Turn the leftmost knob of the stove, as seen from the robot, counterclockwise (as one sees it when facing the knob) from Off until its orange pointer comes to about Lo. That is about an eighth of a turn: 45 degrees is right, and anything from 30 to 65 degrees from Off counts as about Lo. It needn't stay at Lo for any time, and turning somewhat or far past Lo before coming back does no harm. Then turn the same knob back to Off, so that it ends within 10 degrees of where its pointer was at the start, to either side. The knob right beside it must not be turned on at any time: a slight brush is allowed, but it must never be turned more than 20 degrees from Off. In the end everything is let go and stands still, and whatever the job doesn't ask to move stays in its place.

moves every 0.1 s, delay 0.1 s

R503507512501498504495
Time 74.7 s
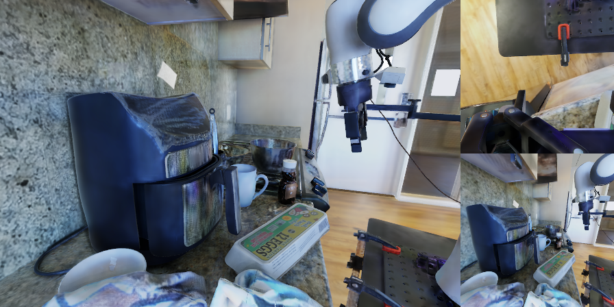C515 R584535392528596501441518421088e649435312

R506513525502496508495
R512525544503492514487
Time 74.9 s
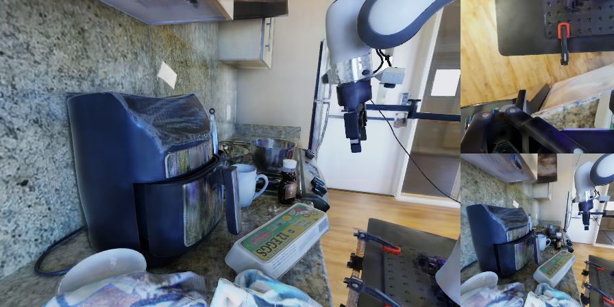C515 R584536393525597502442517421083e649435313

R518533558504489518491
R521539565504487521485
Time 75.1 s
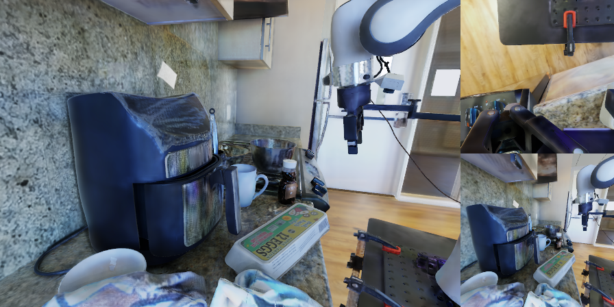C515 R586541404514599506444512418072e649435314

R521542567504487521491
R519543567505486521485
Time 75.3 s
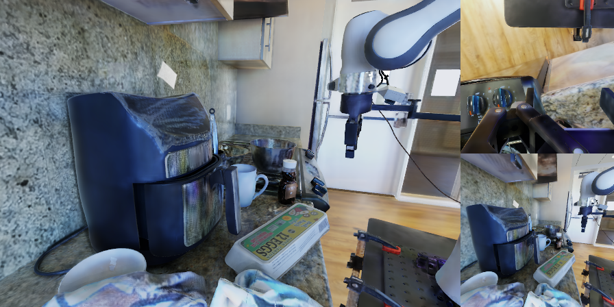C515 R588546411504600508447508416065e649434317

R517545568505486520491
R515548568505486520487
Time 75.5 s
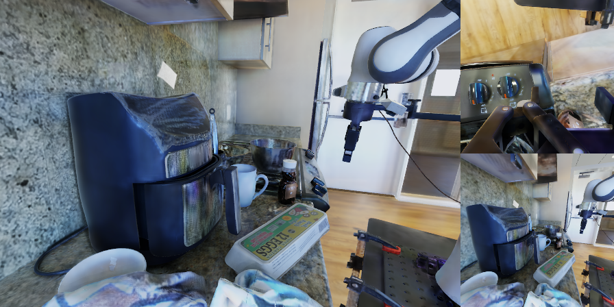C515 R591553422487599510453503412055e647432326

R511551567505486520492
R507554568506487518495
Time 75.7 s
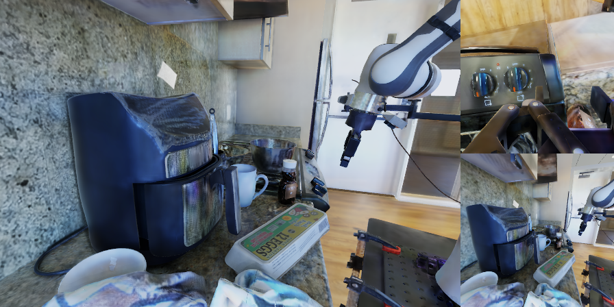C515 R591559428477597510457499410049e646431334

R504557570507487517500e501518608
R499555561508487515500e518530599
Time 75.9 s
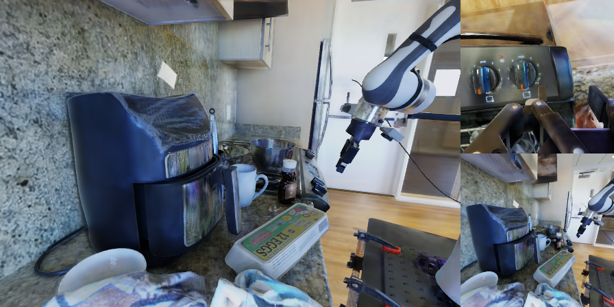C515 R592565435468594510461497408049e645431345

R494555554508487516500e536543592
R494547540506490513500e537541574
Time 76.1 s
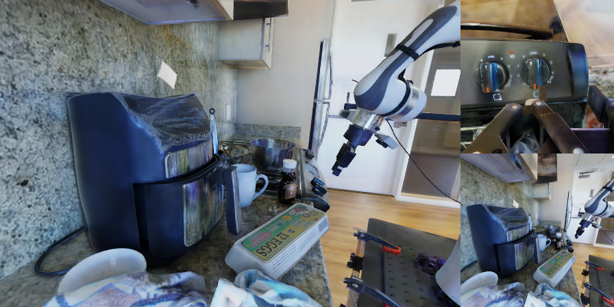C515 R592570443464592513466500406049e646434356

R494541527503492511500e534536558
R493532516501494510500e529530542
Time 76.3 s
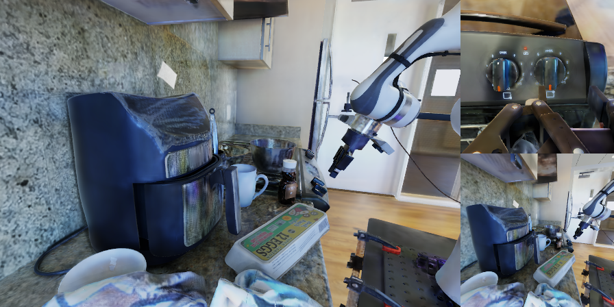C515 R592574446461591513469500405049e649436362

R492519510501496508500
R493506509502498505500
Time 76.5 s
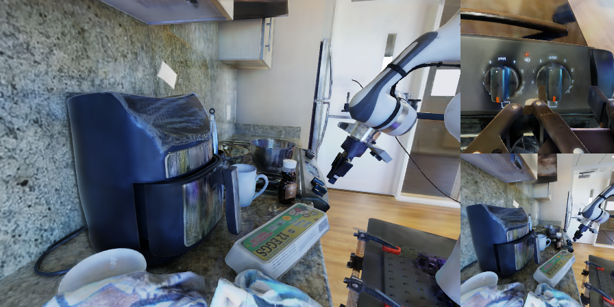C515 R591579446457589510471497404049e652440367

R495500510502499503500
R497499510502499502500
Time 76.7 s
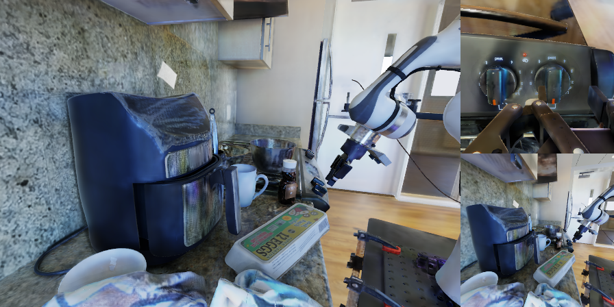C515 R591579446456589510471497404049e653441368

R498499509
R498499508
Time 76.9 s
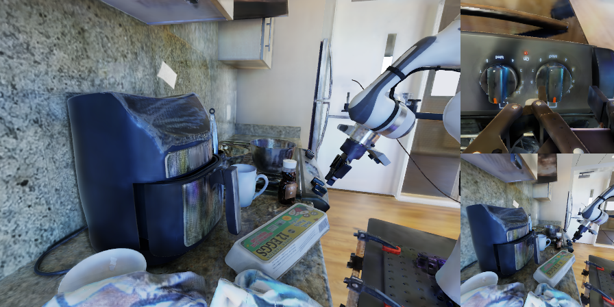C515 R591579447455589511472498404049e653441368

R498500505
R499500502
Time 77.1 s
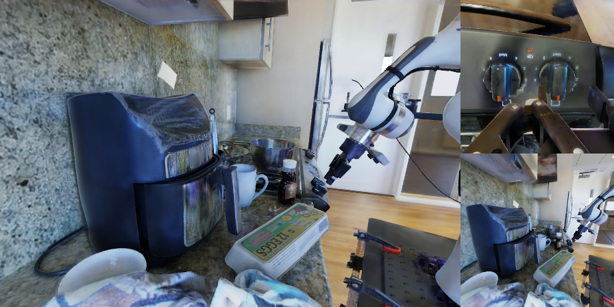C515 R590579448455589511472498404049e653441369

hold
hold
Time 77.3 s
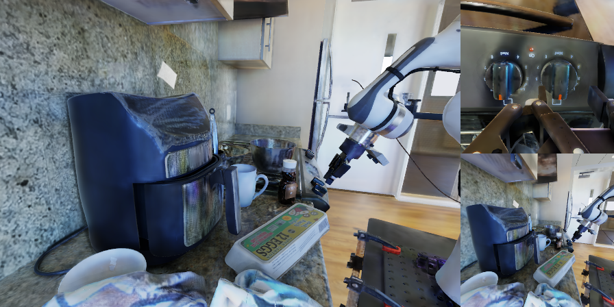C515 R590579448454588512472498404049e654442369

hold
hold
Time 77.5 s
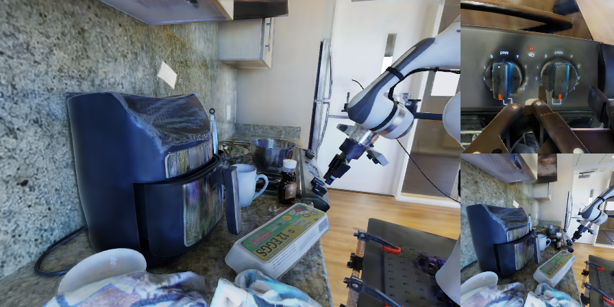C515 R590579448454588512472498404049e654442369

R497508501500502500500
R494516503
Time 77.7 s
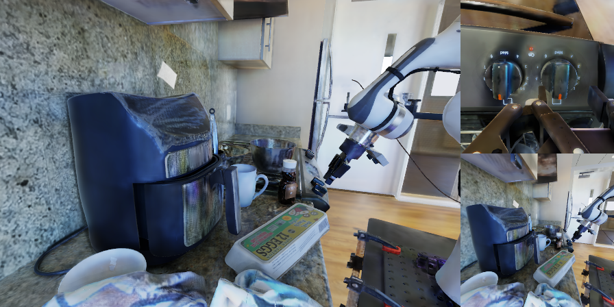C515 R590580448454588512472499404049e654442370

R490521503
R487521503
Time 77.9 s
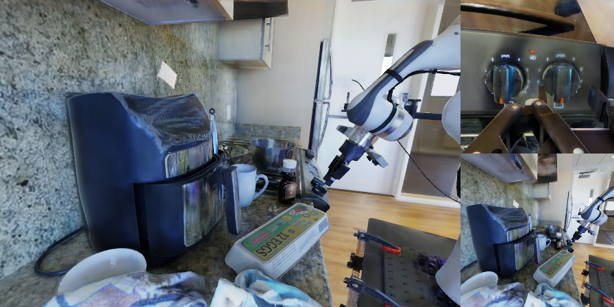C515 R590582448455588512471499404049e654443372

R488516504500501501491
R491511504500502501491
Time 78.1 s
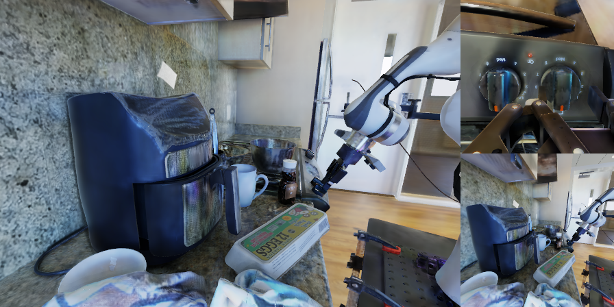C515 R588585448454588512471498404046e653445375

R495505504500502501483
R498502504500501500490
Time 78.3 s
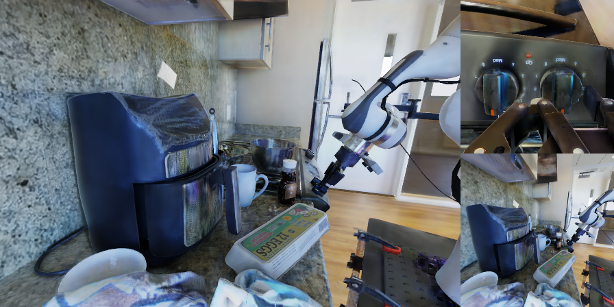C515 R587587448454588512471498404037e654446377

R499499504500501500493
R500499503
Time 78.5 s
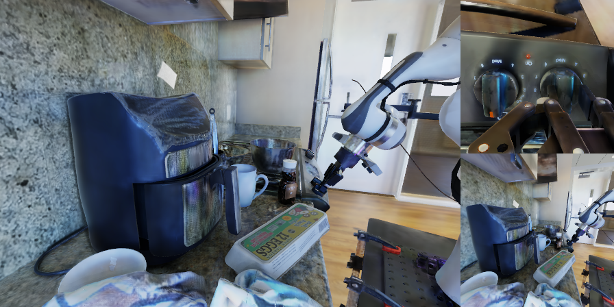C515 R587587449454588513471498404029e654447377

R499499503
R499499502
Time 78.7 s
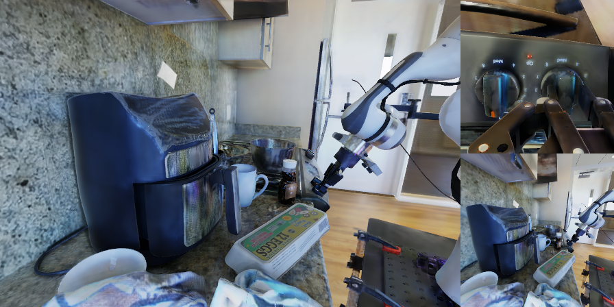C515 R586587449454588513471499404029e654447378

R499499502
hold
hold
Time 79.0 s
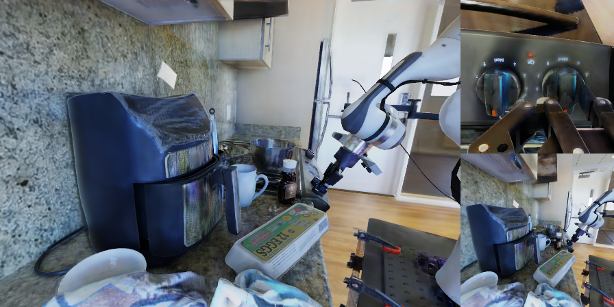C515 R586587449454588513471498404029e654447378

hold
R501500500499500500471
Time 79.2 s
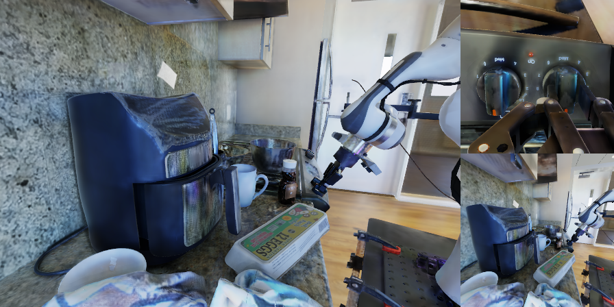C515 R586587449454588513470498405029e654447378

R501500500500500500471
R501500499502495499475
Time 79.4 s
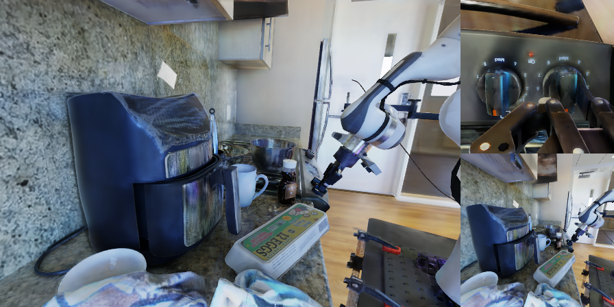C515 R586587450454588513470499405020e654447378

R501500499505489498480
R501500499510480497480
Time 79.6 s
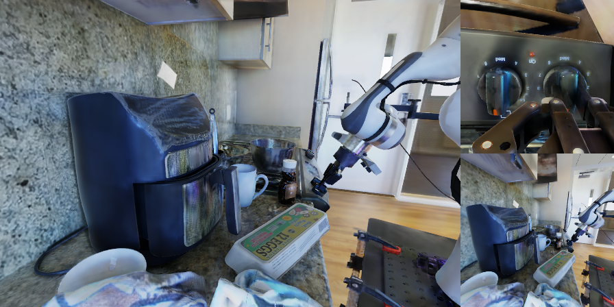C515 R586587450454588513475501403021e654447378

R501500499514473496480
R501500499516468496490
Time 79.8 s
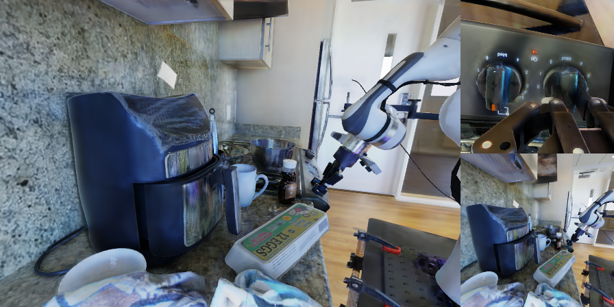C515 R586587450455589513488508401021e654447378

R501500499518465496490
R501500499519463496490
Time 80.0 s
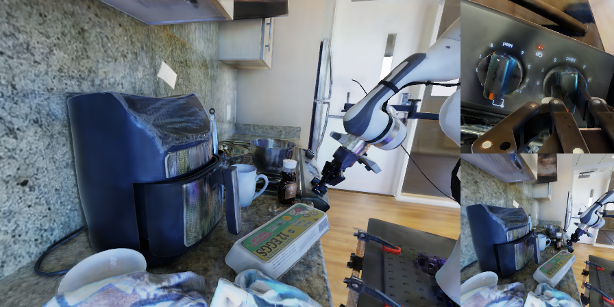C515 R586587450456589513505517402021e655447378

R501500499519462496490
R501500499516468497490
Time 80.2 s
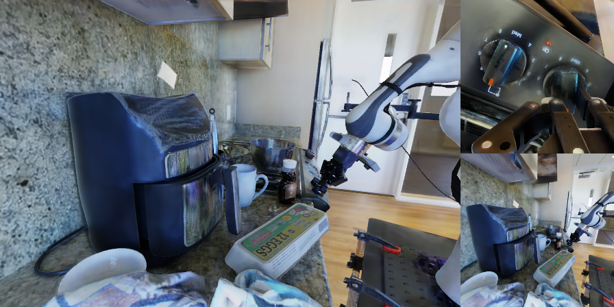C515 R586587450456589513519523405021e656448378

R501500499513473498490
R501500499509482500490
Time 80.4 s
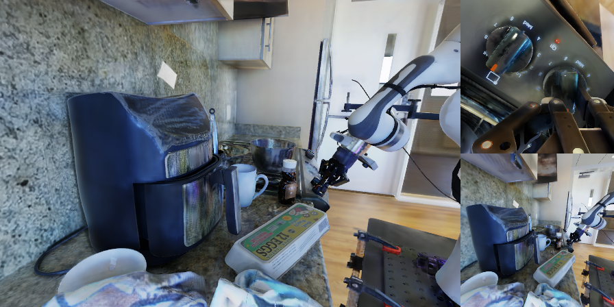C515 R586587450456589513534530411021e657449377

R501500499505489501490
R501500499503493501490
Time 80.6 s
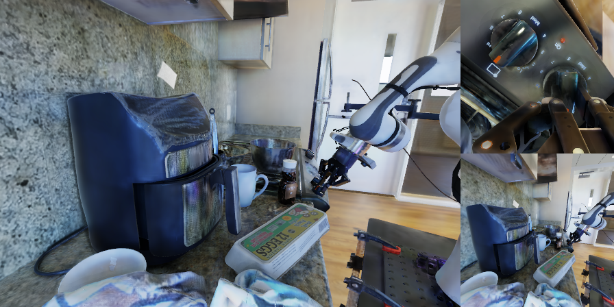C515 R586587450456589513538532413021e658449377

R501500499501496501490
R501500499501497502490
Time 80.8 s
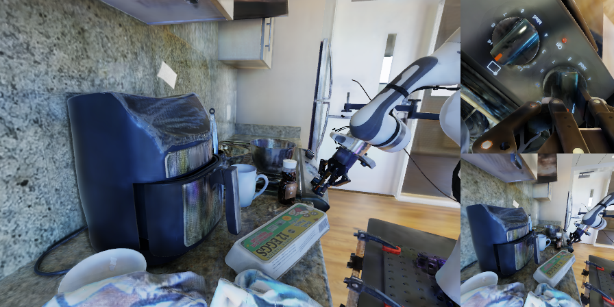C515 R586587450456589513539532414021e658449377

R501500499498502502490
R501500499495508503490
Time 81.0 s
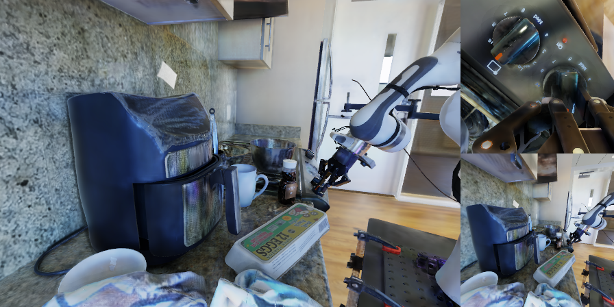C515 R586587450455589513539532414021e658449377

R501500499490518504490
R501500499485527506490
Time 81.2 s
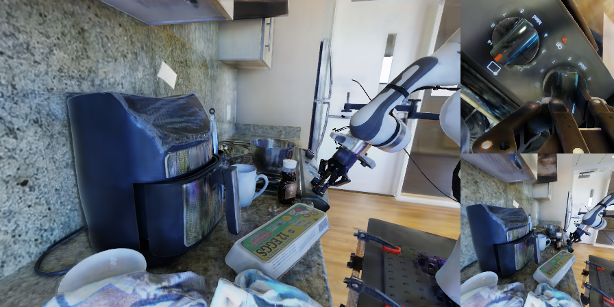C515 R586587450455588513531529410021e658449377

R501500499483533506490
R501500499481535506490
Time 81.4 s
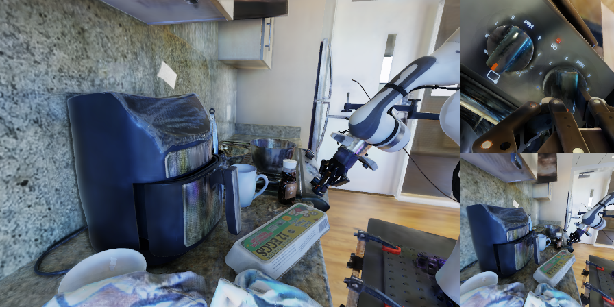C515 R586587450454588513520524405021e658449377

R501500499481536505490
R501500499481536505490
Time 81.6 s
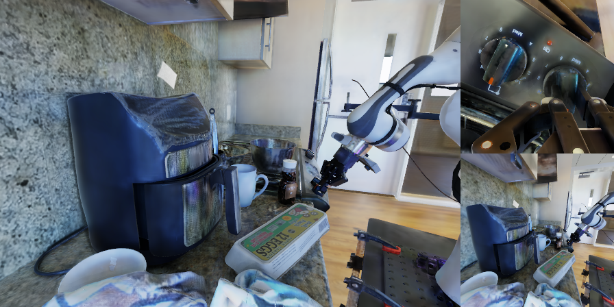C515 R586587450453587513502516401021e657449377

R501500499483531503490
R500500499485527502490
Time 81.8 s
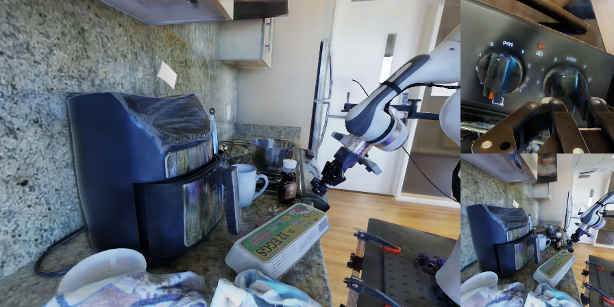C515 R586587450453587513485507401021e656448378

R500500499489520501490
R500500499492515500490
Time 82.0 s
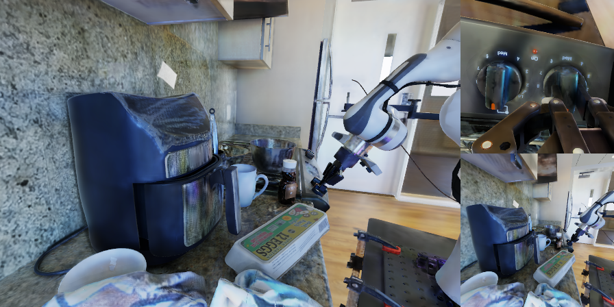C515 R586587450453587513473500404021e655448378

R501499499495509500525
R501499499497506499525
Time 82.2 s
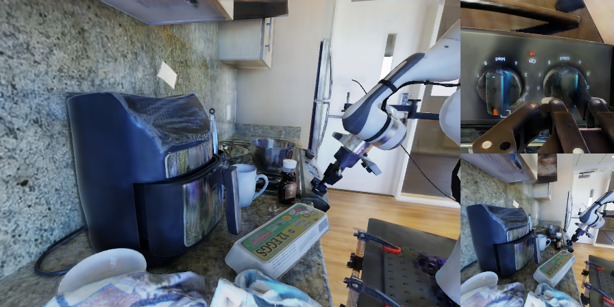C515 R586587450453587513469497405025e655448378

R504493498498503499540
R507487497498502499532
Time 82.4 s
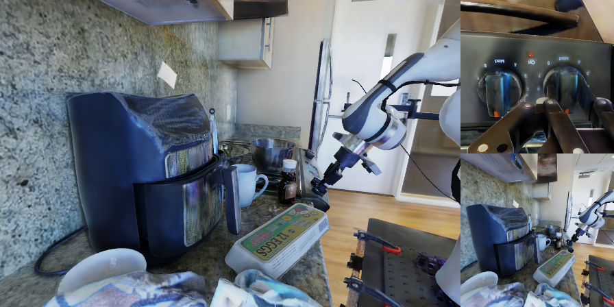C515 R586587450453587513468497405043e655447377

R514474495498502499540
R521462492498502498532
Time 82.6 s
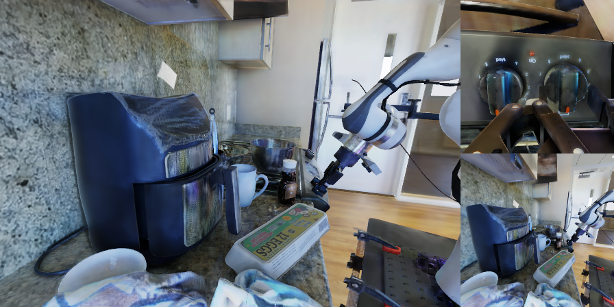C515 R587583451452586514467497405061e656446374

R528456488498501498531
R531456483498501496523e495469440
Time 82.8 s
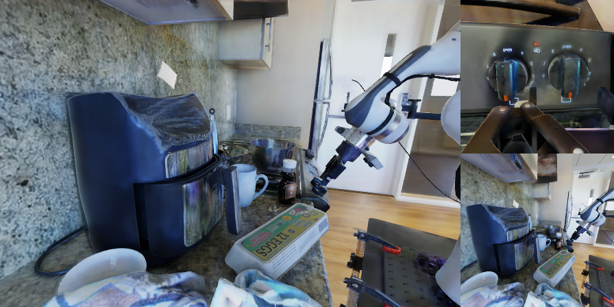C515 R589577452451586515467497406075e657444369

R525472480497500496513
R516489480497500496500
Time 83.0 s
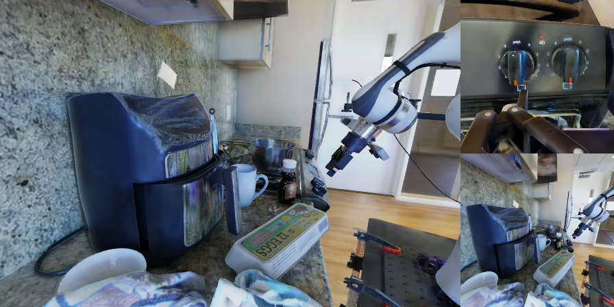C515 R593570452451586516466498406089e658441362

R507501482496500496500
R501505483496500497500
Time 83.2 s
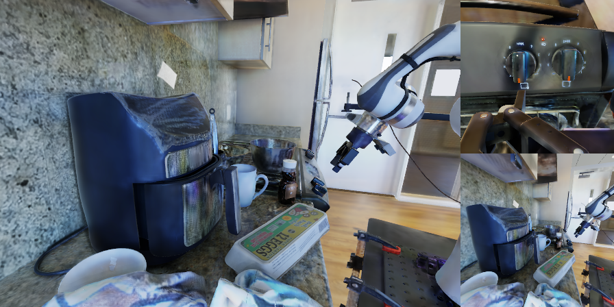C515 R595569451452586516466498406089e658440359

R500505485496500497500
R501505486496500497500
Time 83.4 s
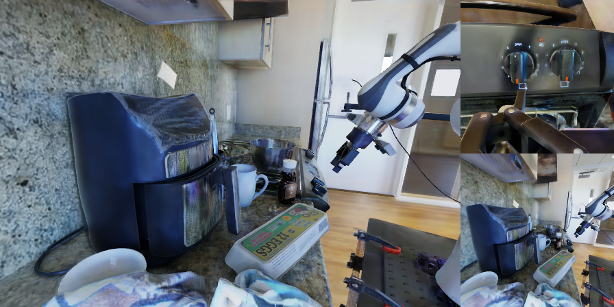C515 R594569449452587514466497406089e657439359

R503504489497500497500
R503503493
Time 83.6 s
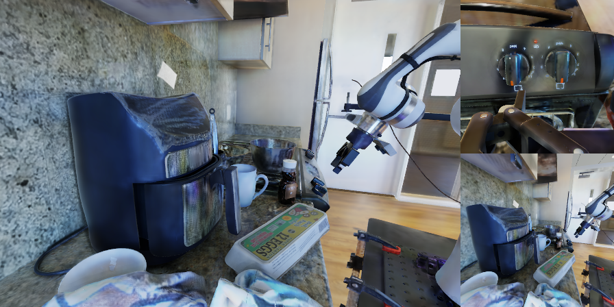C515 R595570447454588513466496406089e656438359

R502501497
hold
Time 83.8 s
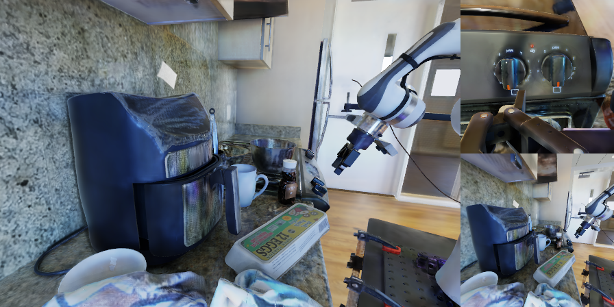C515 R595570447455588512466496406089e655438358

hold
hold
